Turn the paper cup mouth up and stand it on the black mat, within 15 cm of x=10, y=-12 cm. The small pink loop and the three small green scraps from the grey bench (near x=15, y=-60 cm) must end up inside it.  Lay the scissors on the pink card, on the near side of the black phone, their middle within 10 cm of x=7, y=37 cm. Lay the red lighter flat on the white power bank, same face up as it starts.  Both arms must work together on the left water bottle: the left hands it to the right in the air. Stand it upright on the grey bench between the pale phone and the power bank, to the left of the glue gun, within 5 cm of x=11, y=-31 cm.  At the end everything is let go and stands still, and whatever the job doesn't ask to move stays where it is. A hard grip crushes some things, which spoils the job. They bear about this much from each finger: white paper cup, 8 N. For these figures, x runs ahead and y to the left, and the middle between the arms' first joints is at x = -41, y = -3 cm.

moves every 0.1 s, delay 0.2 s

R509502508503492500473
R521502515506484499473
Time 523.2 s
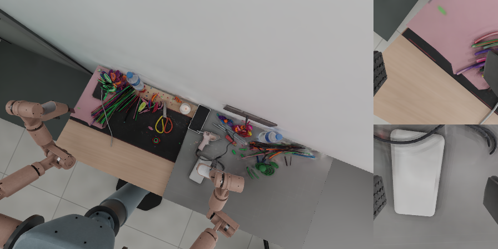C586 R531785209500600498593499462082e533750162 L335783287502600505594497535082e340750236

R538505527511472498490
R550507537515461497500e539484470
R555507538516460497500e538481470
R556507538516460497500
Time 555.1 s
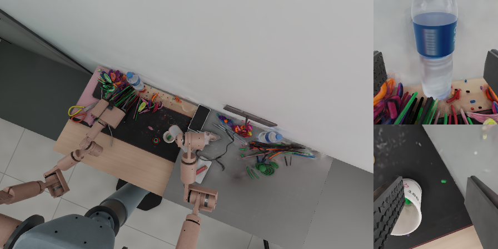C586 R497790251499600502559502419050e507737187 L416779316551524583585500448081e321777204

R564500488501516500500
R564500488501515500500
R564502488501515500500
R564503488501516500500
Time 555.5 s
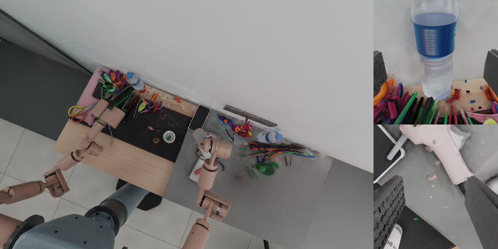C586 R523790246499600503539503408050e521737181 L416779316551524583585500448081e321777204

R563505488500516500500
R562507488500516500500
R561510488501516500500
R562512488501515500500
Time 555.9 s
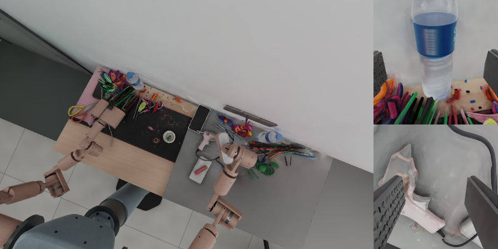C586 R549792241500600504517504402050e532735176 L416779316551524583585500448081e321777204

R559513488500514501500
R555512489501514501500
R538508493501510500500
R524504495500506500500
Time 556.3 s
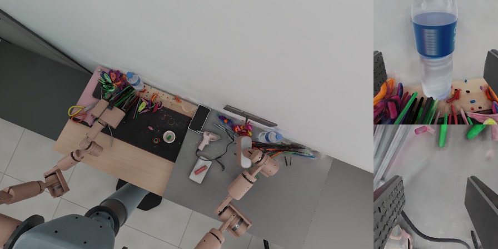C586 R574797236500600505495505400050e540729173 L416779316551524583585500448081e321777204

R511501499500503500500
R503499500
hold
hold
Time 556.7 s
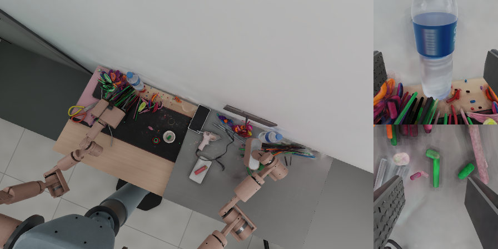C586 R583799235501600506487506401050e543724173 L416779316551524583585500448081e321777204

hold
R498505501500500500473
R496509501500500500473
R494515501500500500490
R492520502
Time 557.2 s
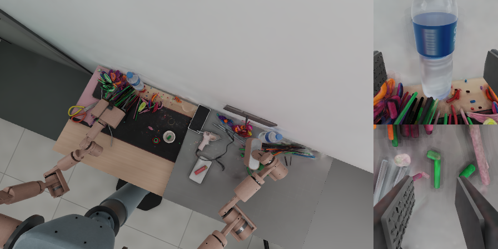C586 R583799235501600506487506401033e543724173 L416779316551524583585500448081e321777204

R494521501
R498519501
R499513501
R499508500
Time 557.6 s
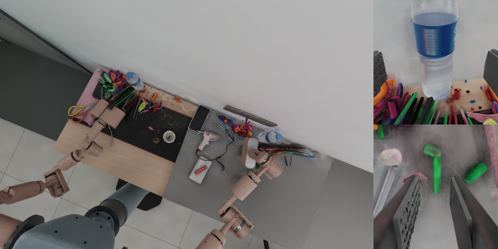C586 R581807235501600506487506401024e541728173 L416779316551524583585500448081e321777204

R500506500
R500504500
R499502500500500500482
R499501500500500500482
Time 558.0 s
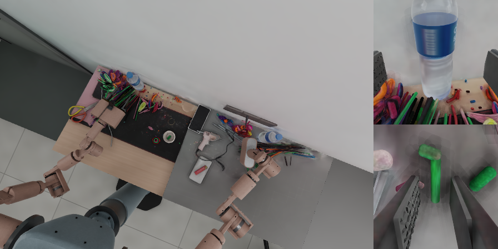C586 R581811235501600506487506401024e541728173 L416779316551524583585500448081e321777204

R500500500500499500495
hold
R499495500
R498489500
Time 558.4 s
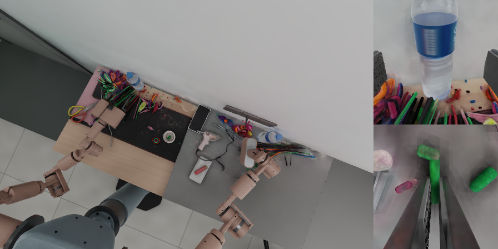C586 R581811235501600506487506401005e541728173 L416779316551524583585500448081e321777204

R495478501500500500507
R493470501
R495474501
R497480501
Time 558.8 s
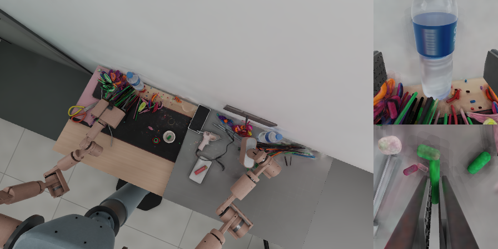C586 R578805236501600506487506401005e541729173 L416779316551524583585500448081e321777204

R498489501
R500496501
hold
hold
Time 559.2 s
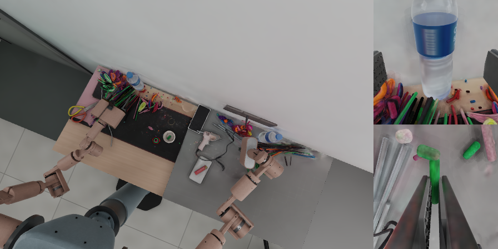C586 R577798236501600506487506401005e541728173 L416779316551524583585500448081e321777204

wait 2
R489497502501499501500
R477494503
R458490506502497502500
R442487509503494503500
R436488509503494503500
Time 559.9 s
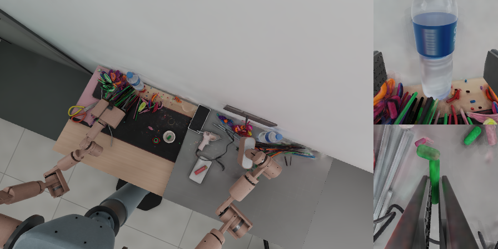C586 R571795237500600508488507401005e539731173 L416779316551524583585500448081e321777204

R435489509503495503500
R435492510504494503500
R434494511504494503500
R433498510503494503500
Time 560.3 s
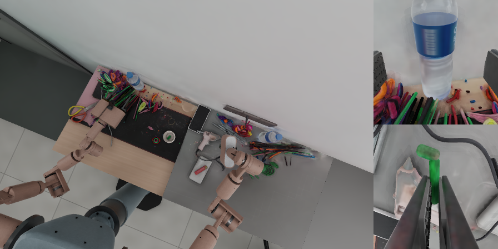C586 R545790241495599512494512401005e531740173 L416779316551524583585500448081e321777204

R432500510503494503500
R432500510504495503500
R432500510504495504500
R432501510503494504500
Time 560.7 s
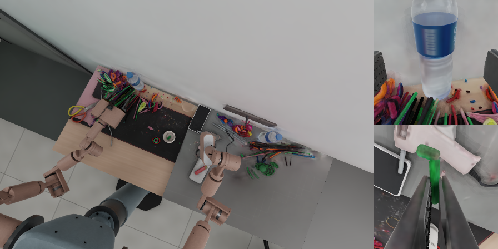C586 R517788246490598517501517401005e518746176 L416779316551524583585500448081e321777204

R432500510503494503500
R435501510503495503500
R438502509503495503500
R458510507502496502500e470508498
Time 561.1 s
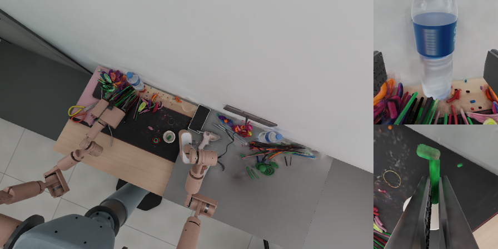C586 R490789250484597520507522403005e504751178 L416779316551524583585500448081e321777204

R476518505e480509494
R488523503
R494525502
R497525502
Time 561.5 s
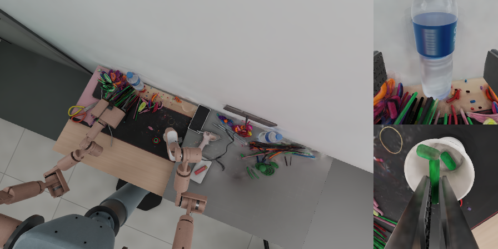C586 R474793254481596522510525404005e494753178 L416779316551524583585500448081e321777204

R497524502
R498517501
R499511500
R499506500501500500514
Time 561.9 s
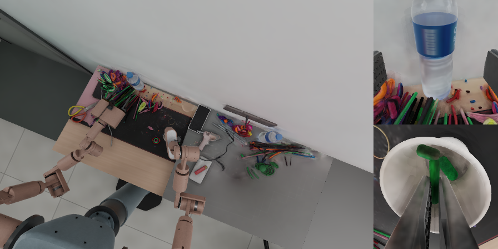C586 R473803255481596522510524404005e492756175 L416779316551524583585500448081e321777204

R500502500501500500509
hold
hold
hold
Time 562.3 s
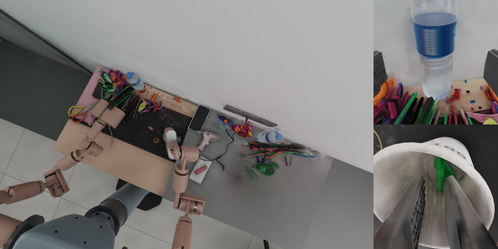C586 R473806254481595522510525404015e492757174 L416779316551524583585500448081e321777204

hold
R500494499
R501487499
R502475498
R503466497
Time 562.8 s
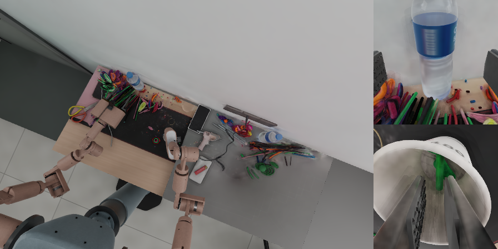C586 R473804254481596522511525404014e492757174 L416779316551524583585500448081e321777204

R510467496500502500500
R517471495499503500500
R537483491497509499536
R554494489496514498536
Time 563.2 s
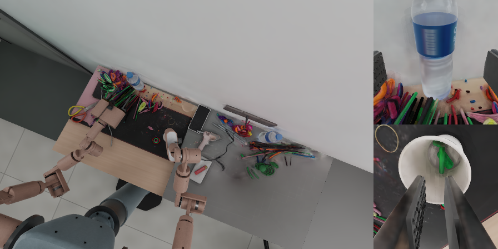C586 R475792252481596522509524403014e494754177 L416779316551524583585500448081e321777204

R562499487495516498511
R563500486495517498500
R563500486495516498500
R563500486495516498500
